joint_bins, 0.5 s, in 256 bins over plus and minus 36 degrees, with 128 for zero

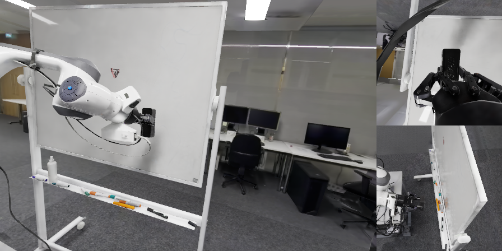R joints -27 -31 -20 -133 62 142 -89, 432 -353 548, 93 -6 -37, 2 99 -10, 51. Camera -185 -739 702, 93 30 -20, 33 -94 11

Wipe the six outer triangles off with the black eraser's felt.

79 113 111 123 68 79 185 34
